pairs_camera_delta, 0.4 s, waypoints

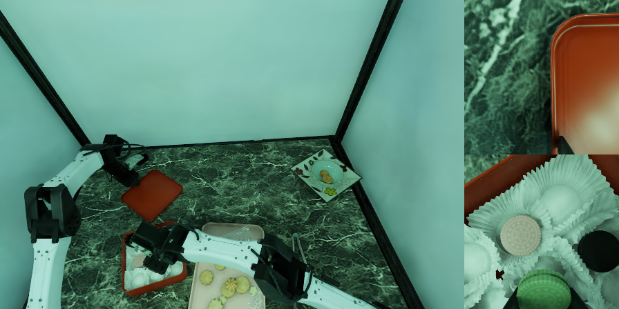R -242 327 761, -45 47 76, 32 -71 63, 38. L -402 113 988, 19 49 85, 80 42 -43, 30. Camera 813, -3 -67 -74

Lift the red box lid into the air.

R: position x=-1 y=+2 z=+3 rotation rx=+0.0 ry=-0.2 rz=+0.2 grip=-38 | L: position x=+4 y=+9 z=+7 rotation rx=-0.7 ry=+0.1 rz=+0.2 grip=+1
